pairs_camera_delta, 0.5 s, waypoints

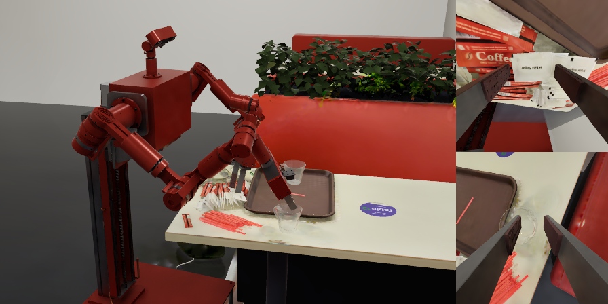R 192 153 1623, 47 71 53, 18 51 -84, 32. L 27 127 1920, -22 96 14, 28 20 -94, 66. Camera 818, 0 -94 -34

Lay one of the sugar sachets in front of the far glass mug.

R: position x=+0 y=+0 z=+0 grip=-1 | L: position x=+0 y=-4 z=-2 rotation rx=-0.1 ry=+0.1 rz=+0.0 grip=-17
